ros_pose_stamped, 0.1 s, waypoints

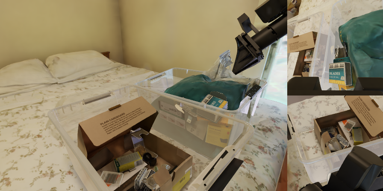R 179 -294 291, 36 -65 -67, -90 -3 -44, 18. Camera 794 -103 462, -60 -68 -42, -74 68 -3
pose: {position: {x: 0.1793, y: -0.2942, z: 0.2906}, orientation: {x: 0.601, y: -0.689, z: 0.395, w: 0.086}}
gripper: {position: 0.0184}

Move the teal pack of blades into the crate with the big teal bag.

pose: {position: {x: 0.1775, y: -0.2941, z: 0.2852}, orientation: {x: 0.602, y: -0.691, z: 0.390, w: 0.088}}
gripper: {position: 0.0185}
